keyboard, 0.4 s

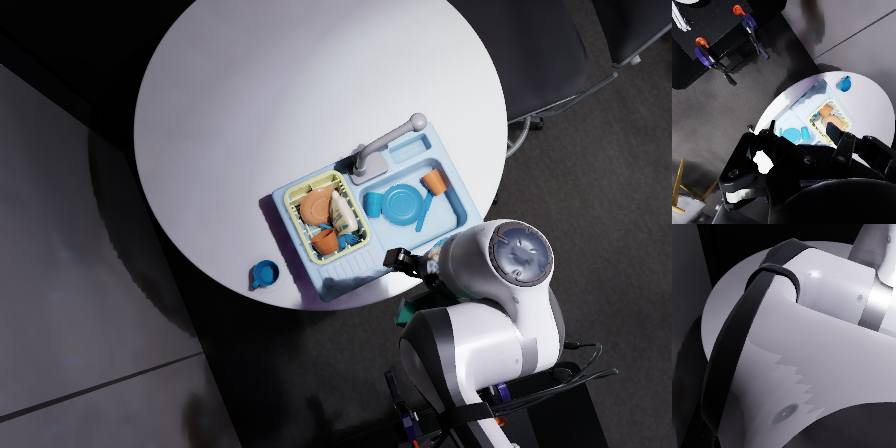R 143 847 55, -15 99 0, -93 -14 33, 88. Camera 1145, 0 99 17, 100 0 0

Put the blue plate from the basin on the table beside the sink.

> d14 f100 w73 e28 l4
